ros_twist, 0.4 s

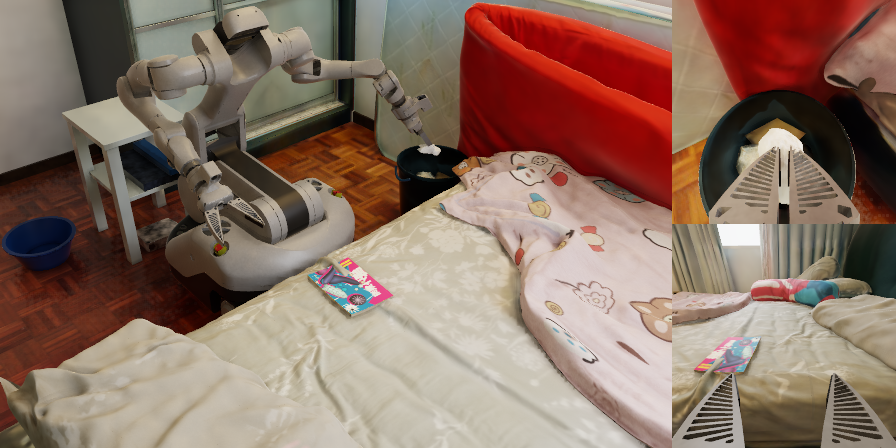R 340 -269 539, 93 -2 -37, -2 -100 -1, 119. L 130 760 373, 28 49 -82, 87 -50 0, 10. Camera 1585 -1026 1550, -62 55 -56, 66 75 0

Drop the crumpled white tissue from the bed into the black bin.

right_twist: {linear: {x: 0.000, y: 0.000, z: 0.000}, angular: {x: 0.00, y: 0.00, z: 0.00}}
right_gripper: {position: 0.119}
left_twist: {linear: {x: 0.012, y: 0.023, z: -0.156}, angular: {x: -0.13, y: 0.08, z: 0.04}}
left_gripper: {position: 0.000}
